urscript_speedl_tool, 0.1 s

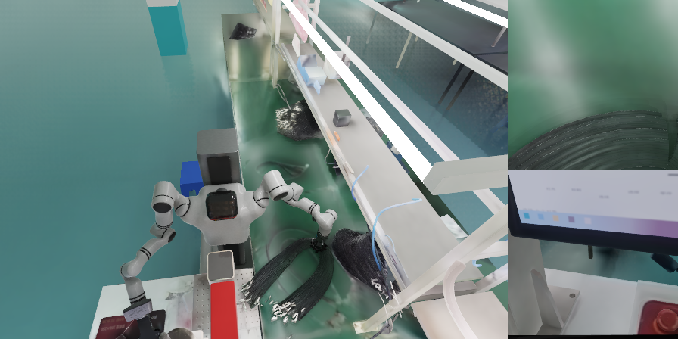R -398 1205 169, 32 60 -74, -92 1 -39, 66. L 343 1306 631, 1 100 0, 96 -1 -29, 0. Camera 1341, 0 72 69, 100 0 0

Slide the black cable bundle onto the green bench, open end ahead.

speedl(in_tool([0.000, 0.000, 0.000, 0.00, 0.00, 0.00]), a=5) # right
rq_move(0) # right
speedl(in_tool([0.057, -0.014, -0.015, -0.09, -0.06, -0.05]), a=5) # left
rq_move(255) # left
